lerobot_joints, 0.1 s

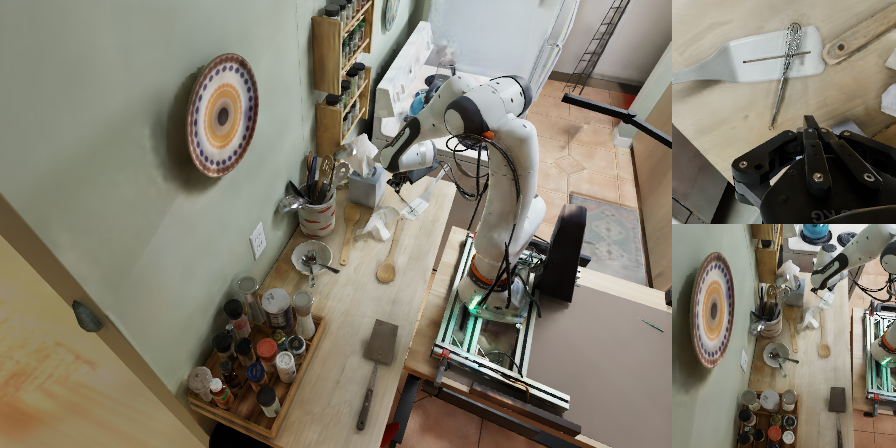R joints -20 17 -17 -140 16 160 -26, 390 -317 78, 5 -4 -100, 44 90 -1, 0. Camera 134 843 1193, 27 -60 -75, -91 -42 0
{"j1.pos": -19.9, "j2.pos": 16.6, "j3.pos": -17.0, "j4.pos": -139.6, "j5.pos": 16.4, "j6.pos": 159.5, "j7.pos": -26.0, "grip.pos": 0}

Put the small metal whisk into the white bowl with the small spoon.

{"j1.pos": -19.7, "j2.pos": 16.1, "j3.pos": -17.1, "j4.pos": -140.1, "j5.pos": 16.4, "j6.pos": 159.6, "j7.pos": -26.0, "grip.pos": 0}
